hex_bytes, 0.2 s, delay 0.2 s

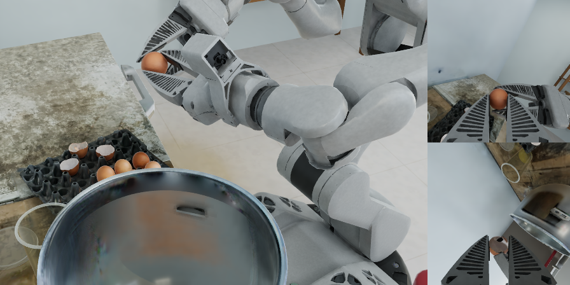R -97 420 760, -52 17 -84, 72 62 -32, 41. L -88 411 739, -64 18 74, 62 -44 65, 35. Base. Camera 805, 0 61 79, 100 0 0

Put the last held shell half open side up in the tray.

800800800800800800AF77FE8097FE7F88077FC4B3800800800
